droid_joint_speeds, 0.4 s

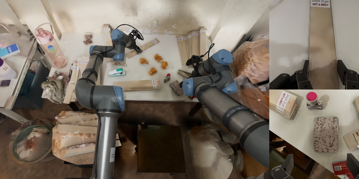R joints -79 -107 -108 -44 103 -20, 595 -262 131, 14 25 -96, 54 -83 -14, 87. L joints -92 -166 -29 -48 61 43, 977 20 13, 38 -49 -79, -79 -61 1, 49. Camera 74 39 958, 49 1 -87, 3 -100 1

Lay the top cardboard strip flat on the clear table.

[0.00, 0.00, 0.00, 0.00, 0.00, 0.00, 0.00, 0.00, 0.00, 0.00, -0.01, 0.00, 0.00, 0.25]
